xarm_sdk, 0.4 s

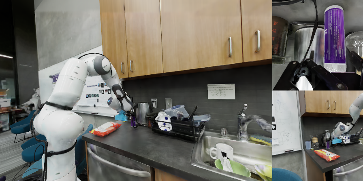R 698 147 247, 82 -3 -57, 2 100 -2, 77. Camera -175 -526 524, 82 57 -2, 57 -82 -6
arm.set_servo_cartesian([698.1, 146.8, 246.9, -177.6, 55.4, -179.0])
arm.set_gripper_position(733)

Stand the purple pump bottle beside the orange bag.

arm.set_servo_cartesian([713.8, 152.0, 234.2, -180.1, 54.9, -181.0])
arm.set_gripper_position(728)
